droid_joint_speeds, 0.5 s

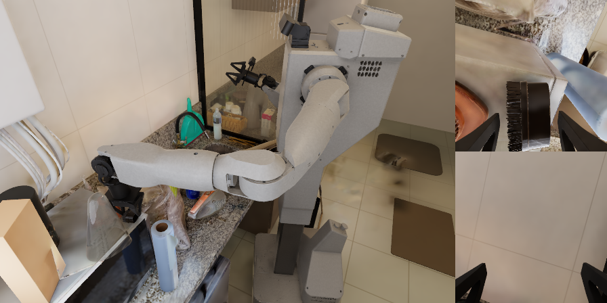R joints 28 6 -21 152 3 -12 15, 375 -319 769, 94 -8 33, -16 -96 22, 89. L joints 76 65 -80 -72 -2 2 92, 628 507 566, -11 -4 -99, -99 11 10, 53. Camera 261 1120 1244, 7 -82 -56, -100 -9 0

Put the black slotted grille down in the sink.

[0.00, 0.00, 0.00, 0.00, 0.00, 0.00, 0.00, 0.00, 0.07, 0.11, 0.08, -0.28, 0.06, 0.03, 0.03, 0.40]
